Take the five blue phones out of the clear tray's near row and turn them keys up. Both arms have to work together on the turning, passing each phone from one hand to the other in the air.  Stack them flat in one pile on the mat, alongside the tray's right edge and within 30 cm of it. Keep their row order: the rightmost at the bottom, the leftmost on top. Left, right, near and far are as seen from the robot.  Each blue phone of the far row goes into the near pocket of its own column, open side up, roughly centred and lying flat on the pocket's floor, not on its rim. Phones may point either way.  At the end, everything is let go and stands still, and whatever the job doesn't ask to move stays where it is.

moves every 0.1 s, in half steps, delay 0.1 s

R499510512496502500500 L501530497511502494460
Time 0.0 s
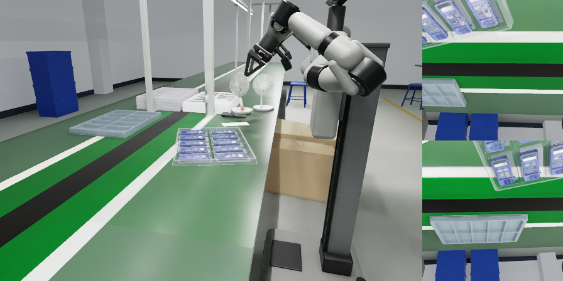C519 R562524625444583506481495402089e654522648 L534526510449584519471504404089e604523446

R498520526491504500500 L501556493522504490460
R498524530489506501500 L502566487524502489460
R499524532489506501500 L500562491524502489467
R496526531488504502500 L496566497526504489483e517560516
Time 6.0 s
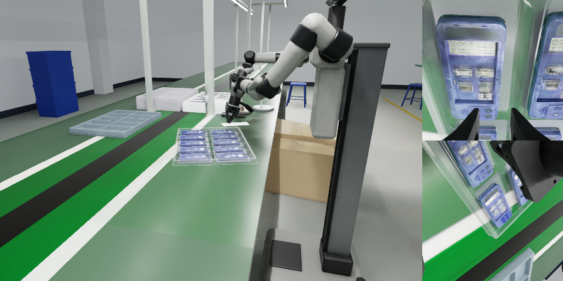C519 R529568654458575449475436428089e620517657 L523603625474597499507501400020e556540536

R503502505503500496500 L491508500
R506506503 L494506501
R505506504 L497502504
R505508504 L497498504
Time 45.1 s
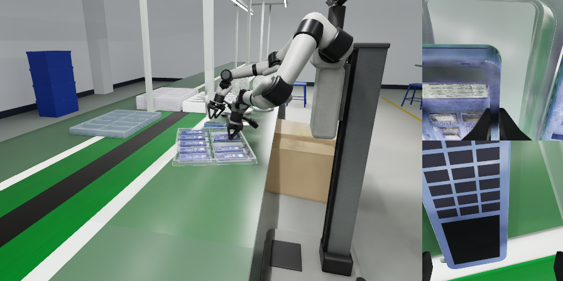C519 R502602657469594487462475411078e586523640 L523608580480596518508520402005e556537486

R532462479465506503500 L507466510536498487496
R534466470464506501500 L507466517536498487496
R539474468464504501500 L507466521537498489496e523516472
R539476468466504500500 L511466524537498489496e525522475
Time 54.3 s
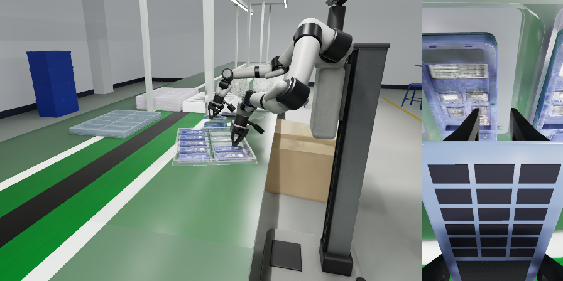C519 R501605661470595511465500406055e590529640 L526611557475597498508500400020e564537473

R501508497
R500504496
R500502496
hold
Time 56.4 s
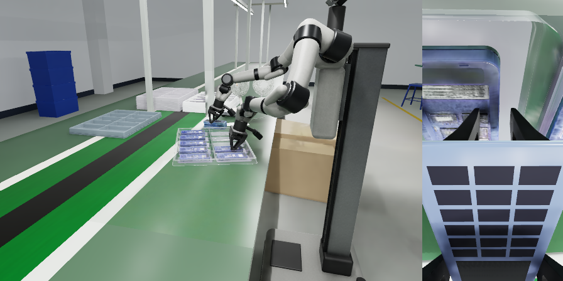C519 R501611659470595510466499406054e588529639 L525616557473596498508501400020e565540474

R503502505
R502502504
R502502504
hold
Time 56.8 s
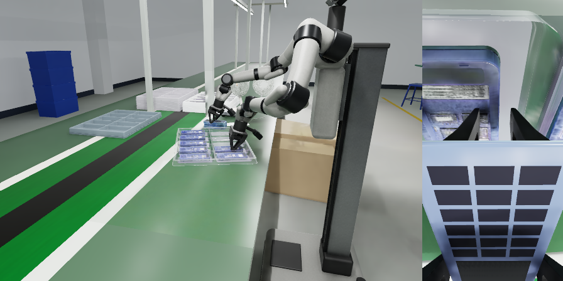C519 R501611660470595510466499406054e588529639 L525616557473596498508501400020e565540474

hold
hold
R503502501500500500526 L500502500501498497480
R503502501500500500526 L500502500501498497480
R499500498500500500523 L503504496499500498493
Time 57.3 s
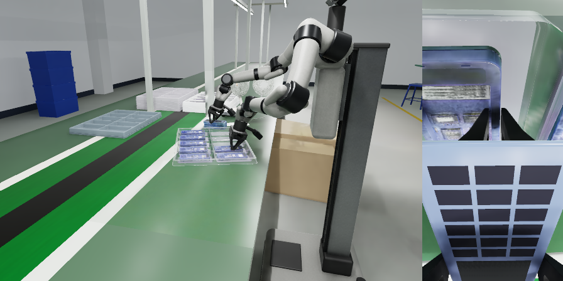C519 R502611660470595509466499406074e588529639 L525616558473596499508501400005e565540475

R497498499501500502505 L503504496
R497496499 L501504497
L501502497
R497496499 L501504497
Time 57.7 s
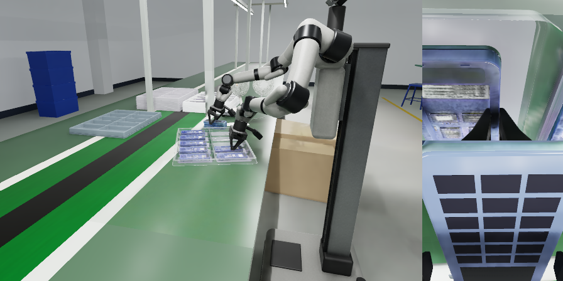C519 R502612660470595510465499406078e588529639 L525616558473596499508501400005e565540474

R498474496492500502500 L502482495504498498496
R498454496485502501500 L502462492507498496496
R502442499473504501500 L501446497521498493496
R502436495466506505500 L492444502532498492496
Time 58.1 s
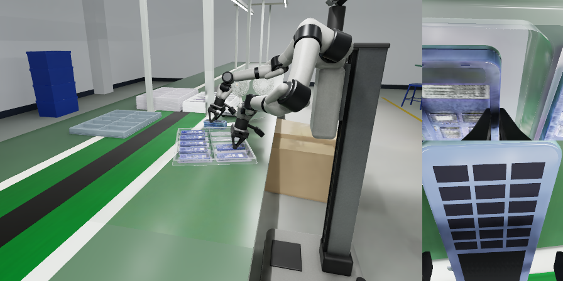C519 R502605659470595500465489407078e589527641 L527612558478597506509509401005e565537471

R513444486463506504500 L492448511536498492496
R524456478462506502500 L502456524536498490496
R531464472462506502500 L504462537535498488496
R532468467462506502500 L507468542535498488496
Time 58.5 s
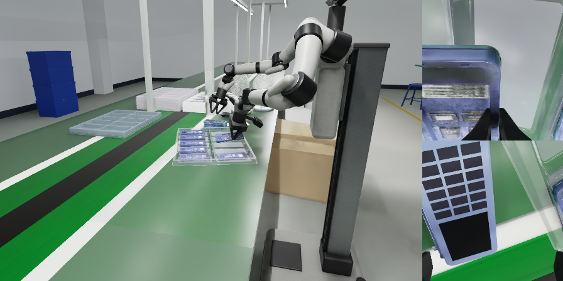C519 R505595654466591476461463416078e592524644 L526602563484594531511533406005e567533466

R538478466464506501500 L508472544535498488496e513518495
R541482467464506501500 L509474543536498487496e514522497
R540484465464504501500 L512474548538498486496
R539486463464504501500 L513476550536498487496
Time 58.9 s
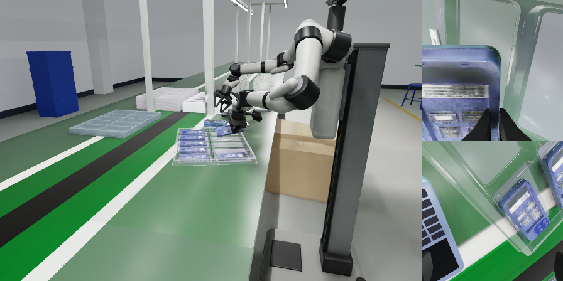C519 R511590647462581454458441431078e599524648 L528598572491584554516554418005e569537466

R537486455462504502500 L504474550537496489496
R539488454462504500500 L507474551537498489496
R535490456462506500500 L507474551537498489496
R533488455462506502500 L508472553536498487496
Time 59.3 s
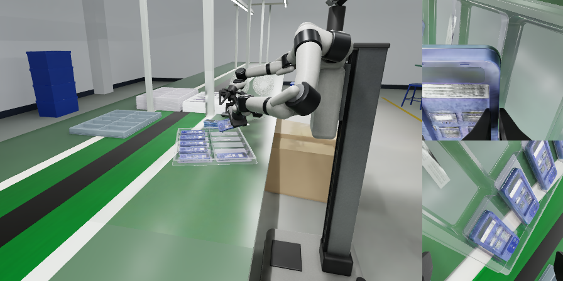C519 R518586637459565435457424451078e606525651 L529594581495568573522572434005e571542468

R531488452463506504500 L507472551538498486496
R528490451462506502500 L505472552539498488496e519550531
R526492452462506502500 L505474552537498489496e523554535
R523490449462506502500 L509472554539498488496
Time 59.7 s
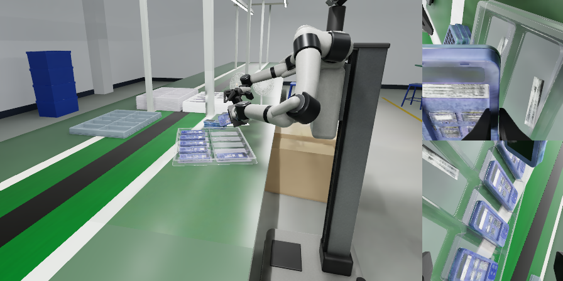C519 R523583627455545423458413475078e612528652 L530589591499548588529584455005e573550474

R516488446462506502500 L510470552539498488496
R512488446462506502500e524542489 L503466548539496488496
R507492467476502502500e518536491 L500474530523498492496
R504500469479502500500 L501476522520498494496
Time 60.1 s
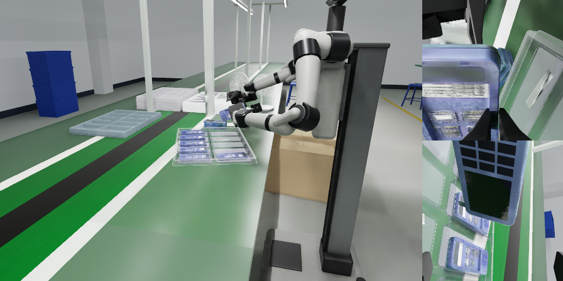C519 R525581619451525417458409497078e616533651 L533586600501527596536590475005e576558481

R496492463476502502500 L500474521524498494496
R495492462476502502500 L501476522526498493496
R497494474483502502500 L500484513513500495496
R497494481492502502500e510518493 L495486507506498499496
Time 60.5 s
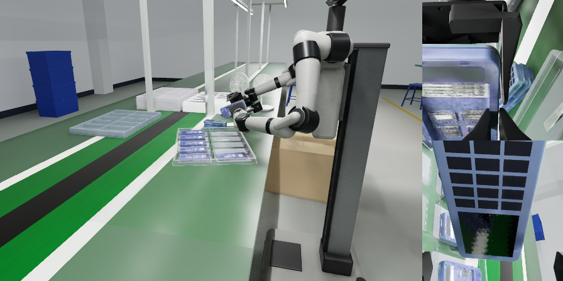C519 R525580613450515415459409509078e616537649 L534583603501514599540591486005e578561484

R497492481e509514495 L493486504e506508506
R497494477 L495486503504498500496
R498496483 L499488503
R495496487 L500490504504502500496
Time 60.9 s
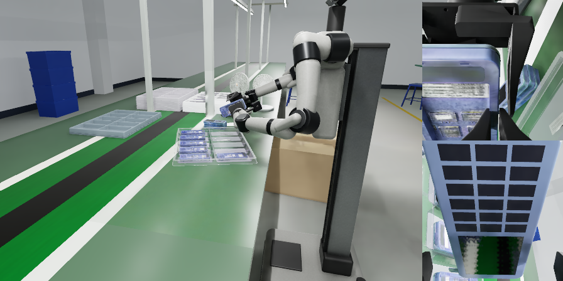C519 R524579610449512415460409511078e617539648 L533582604500512599541591489005e579562486

R498498483 L498488505
R499498485 L495492503
R500496487 L494490501
R500500491 L494490501
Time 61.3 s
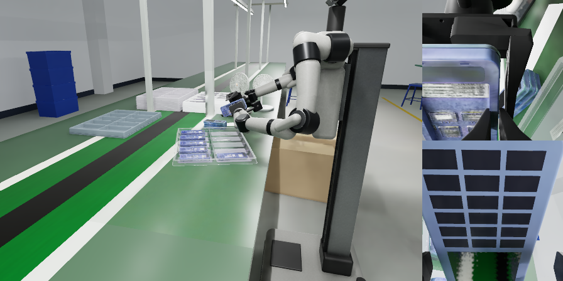C519 R523578608449512415460409511078e617539648 L534582604501511599541591490005e579562486

R503502496 L496492500
L496492500
L494492501
L496494500
L497496499
hold
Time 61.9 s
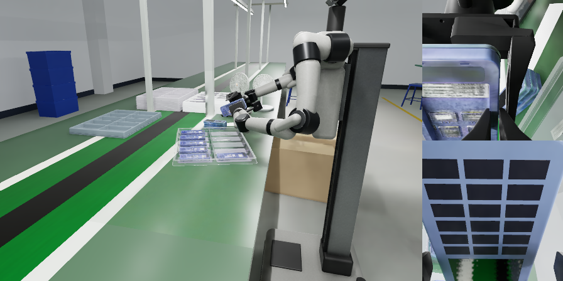C519 R523578607449512415460409511078e618539648 L533582604501511599541591490005e579563486

hold
hold
hold
R500500500500500500460
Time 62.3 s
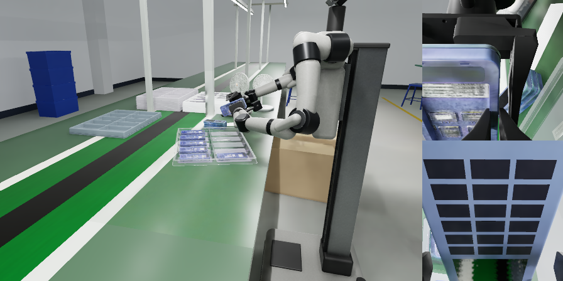C519 R523578607449512415460409511078e618539648 L533581604501511599541591490005e579563486

R499500498500500500460
R500500500500500500460
R500498500500500500460
R500498500500500500460
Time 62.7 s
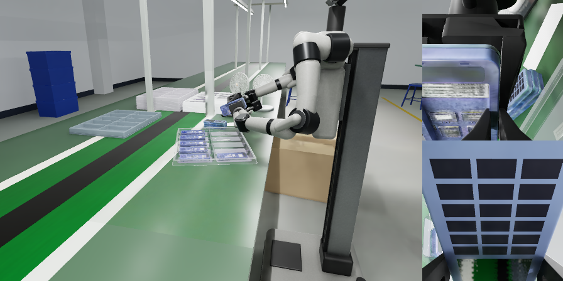C519 R523579607449512415460409511054e618539648 L533581604501510599540591490005e579563486

R499498498500500500460
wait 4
L500500500502500499516
L501500502502500499516
L500502500500500500513
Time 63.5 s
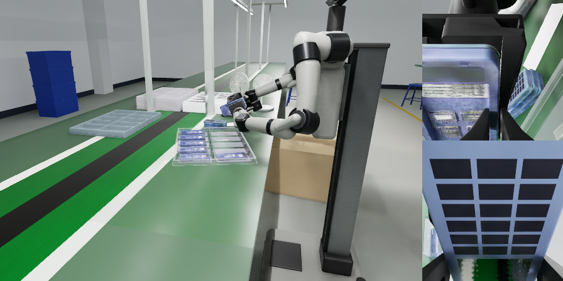C519 R523578607449512415459409511054e618538648 L533581604501511599541591490018e579563486

hold
hold
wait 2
R505502522506498499490 L495498478494500501500
R510502544513498500490 L489500454488500504500
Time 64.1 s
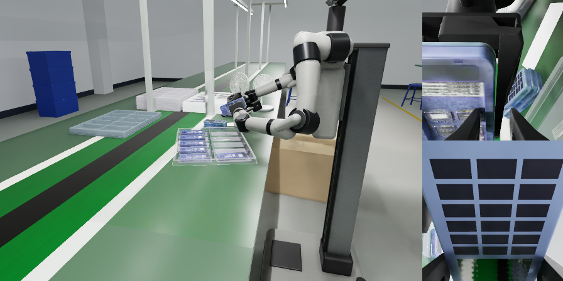C519 R524578607450513414459409510054e618537649 L533580604501510599541591490020e578561484

R509502563527496499490 L487508437472502508500
R503502569538496498490 L486520432460502510500
R495498566539496497490 L494514433461502512500
R489496565539496497490 L494518433461500512500e502458444
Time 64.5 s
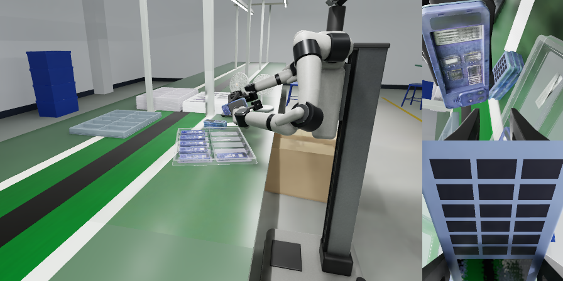C519 R525580618454532417457410489054e617532651 L532581592501530595534590471020e577554474

R482498564540496499490 L498522433458502511500e504458448
R478498564540496499490e481482503 L501520434460502510500
R473498560540494499490e478488501 L504526432459502508500
R472500554538494498490 L499524430458500511500
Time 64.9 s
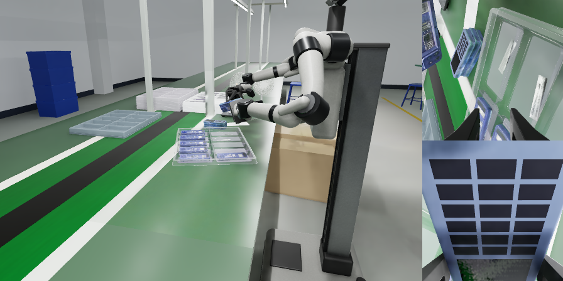C519 R522581630458557429456419461055e614526653 L532585579499555584527581448020e577545464

R468500547536494499490 L497518431459502513500
R467500549536494499490 L499520430459502513500
R465498548537494501490 L496524429457500514500
R462498548537496501490 L497524431459502513500
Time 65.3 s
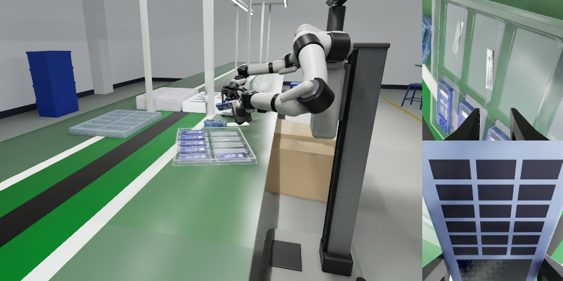C519 R517583640463575445457434438055e608524652 L532588567494574567520566428020e577534457

R463502545536496499490 L499522430459502513500
R465504544536494499490 L502524431458502511500
R463506540536494499490 L503524433460502510500
R462508539536494499490 L500524432459500513500
